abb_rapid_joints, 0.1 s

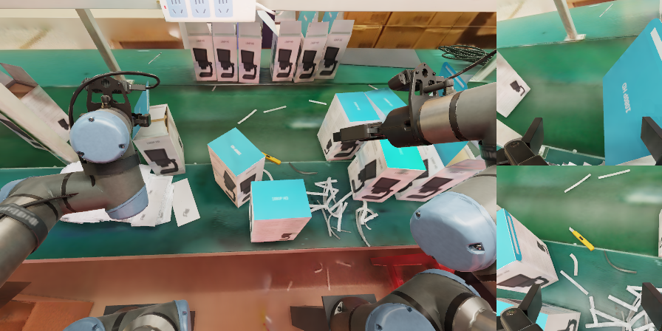R joints -67 -56 -124 -53 97 14, 400 -261 362, 50 34 -80, 25 -94 -24, 87. L joints -82 -77 -131 -7 105 8, 520 330 319, 74 37 -57, 26 -93 -27, 88. Camera 73 2 755, 54 -4 -84, -4 -100 2
T_ROB_R: MoveAbsJ [-66.9,-55.9,-124.3,-52.9,96.5,13.6], vmax, fine, tool0;
T_ROB_R: g_MoveTo 87.2;
T_ROB_L: MoveAbsJ [-81.8,-77.2,-131.4,-7.0,105.1,7.7], vmax, fine, tool0;
T_ROB_L: g_MoveTo 87.6;

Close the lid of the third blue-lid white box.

T_ROB_R: g_MoveTo 87.5;
T_ROB_L: MoveAbsJ [-88.1,-83.1,-131.5,-1.9,110.2,12.1], vmax, fine, tool0;
